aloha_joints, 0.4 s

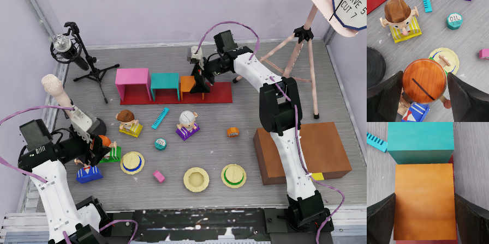R joints 20 145 124 -37 -54 -52, 498 2 70, 2 87 -50, 100 -2 1, 70. L joints 31 48 41 -55 56 58, 210 284 171, 64 -57 -51, -67 -74 0, 56. Camera -167 13 957, 49 3 -87, -2 -100 -4
[0.541, 0.840, 0.713, -0.960, 0.983, 1.016, 0.64, 0.347, 2.533, 2.172, -0.649, -0.937, -0.916, 0.80]

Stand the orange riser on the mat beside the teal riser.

[0.541, 0.840, 0.713, -0.960, 0.983, 1.016, 0.18, 0.345, 2.527, 2.152, -0.655, -0.940, -0.917, 0.33]
